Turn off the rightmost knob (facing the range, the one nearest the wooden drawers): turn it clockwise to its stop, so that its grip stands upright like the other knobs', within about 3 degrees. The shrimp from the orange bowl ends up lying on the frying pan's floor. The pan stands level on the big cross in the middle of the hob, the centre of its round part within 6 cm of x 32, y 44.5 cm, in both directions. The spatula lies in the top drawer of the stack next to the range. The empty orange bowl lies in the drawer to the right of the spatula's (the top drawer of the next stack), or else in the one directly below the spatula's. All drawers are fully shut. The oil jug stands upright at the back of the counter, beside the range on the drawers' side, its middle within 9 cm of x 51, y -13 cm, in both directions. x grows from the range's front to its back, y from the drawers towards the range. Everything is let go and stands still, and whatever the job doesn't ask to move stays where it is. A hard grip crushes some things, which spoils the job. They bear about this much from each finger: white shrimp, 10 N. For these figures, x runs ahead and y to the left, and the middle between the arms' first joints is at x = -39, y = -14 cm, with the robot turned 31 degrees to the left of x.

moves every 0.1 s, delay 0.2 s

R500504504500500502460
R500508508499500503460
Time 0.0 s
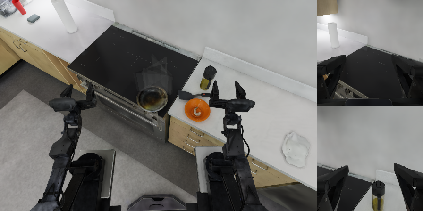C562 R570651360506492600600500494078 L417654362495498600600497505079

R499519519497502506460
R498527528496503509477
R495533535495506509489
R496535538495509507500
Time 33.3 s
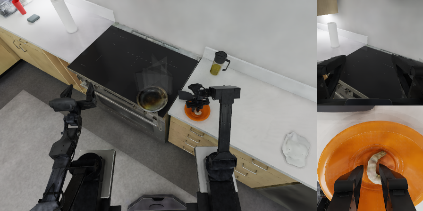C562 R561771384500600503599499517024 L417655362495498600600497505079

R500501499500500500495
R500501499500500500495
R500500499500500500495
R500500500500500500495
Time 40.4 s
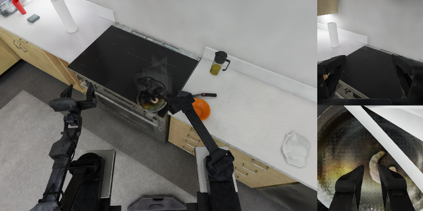C562 R486769404495600508576499565023 L417655362495498600600497505079

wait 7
R501492501501500501500 L505505499500502498476
R501484500 L511510499499503496476
R502462499 L525523497497508491486
R503441501503501502500 L537534496496512487500
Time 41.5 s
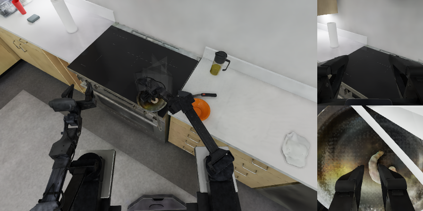C562 R486770403496600507576499565023 L418655362496498600600495504057

R510440498502502503500 L545544495492513486500
R518449494501502502500 L548547494490513487500
R531464487499504503500 L549549493487512489500
R543473483498505504500 L548550493485510491500
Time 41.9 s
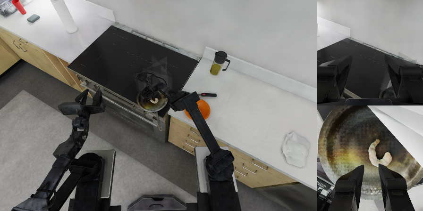C562 R488754401494599508577499564023 L432667361511504599597479490056

R555481478496508505500 L546550493484508496500
R562485475496510506500 L546549492483507499500
R568488471497513506500 L545549492484505504500
R571489468498515505500 L547545494485503507500
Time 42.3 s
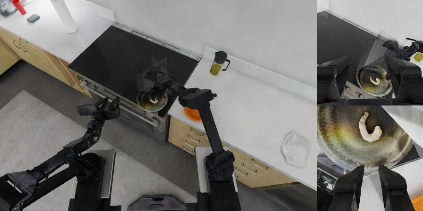C562 R505748393490599504581506558023 L450685358523522595594468484056

R574490465499517505500 L547543495487501510500
R577491462500519505500 L547542494489499511500
R578491462502522505500 L545542494491496512500
R579493461504524504500 L544540495493494513500
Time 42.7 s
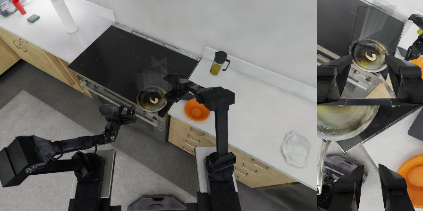C562 R530745382485599505590512542023 L466701356522541589596476488056

R579494460505526502500 L544540495496492513500
R579494459506527501500 L544539494497490512500
R578496457506529499500 L544539493498487510500
R579497456507531497500 L544539493498485508500
